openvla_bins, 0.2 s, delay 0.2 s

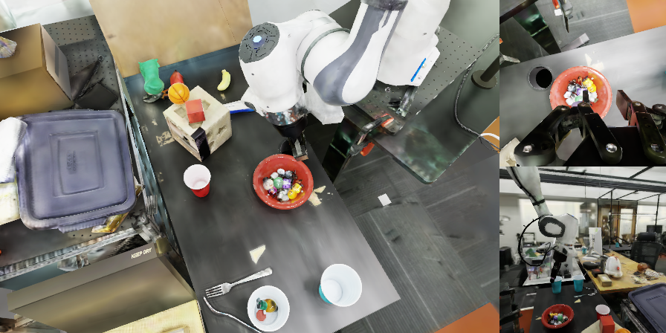R 122 -43 800, 32 43 84, 15 86 -49, 40. Camera 945, 0 -46 -89

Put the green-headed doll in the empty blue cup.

121 135 147 130 133 132 117
